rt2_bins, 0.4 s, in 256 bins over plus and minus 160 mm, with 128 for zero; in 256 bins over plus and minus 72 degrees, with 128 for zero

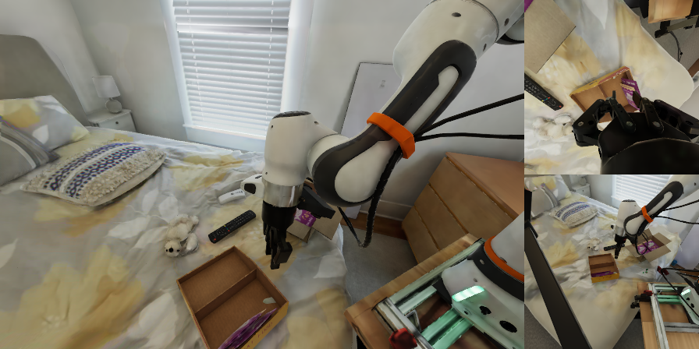R 262 463 185, -18 14 -97, -96 18 20, 43. Camera 26 615 624, 74 -36 -56, -42 -91 4

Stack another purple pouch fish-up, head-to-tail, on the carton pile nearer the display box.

0 77 207 123 138 106 156 131
